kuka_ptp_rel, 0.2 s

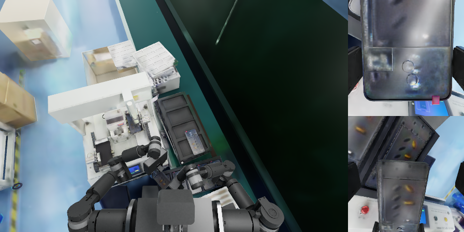R joints 154 -109 20 100 72 -101 60, 162 11 167, -18 28 -94, -74 60 32, 86. L joints -134 -104 155 -87 -62 120 43, 250 112 133, -38 4 -93, -68 66 31, 75. Camera 60 12 1284, 46 -1 -89, 0 -100 1

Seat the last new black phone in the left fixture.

L: PTP_REL {A1 -2.38, A2 3.50, A3 -2.67, A4 2.87, A5 0.42, A6 0.84, A7 9.58}
L: GRIP(33.4)
